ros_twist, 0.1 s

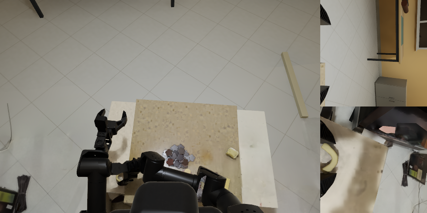R 290 230 30, -10 58 -81, 98 18 1, 50. L 585 231 241, 96 -15 -25, -15 -99 1, 94. Camera 35 -4 1244, 49 1 -87, -3 -100 -2

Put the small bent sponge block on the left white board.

right_twist: {linear: {x: 0.008, y: 0.001, z: -0.016}, angular: {x: 0.00, y: -0.04, z: 0.01}}
right_gripper: {position: 0.066}
left_twist: {linear: {x: 0.000, y: 0.000, z: 0.000}, angular: {x: 0.00, y: 0.00, z: 0.00}}
left_gripper: {position: 0.094}
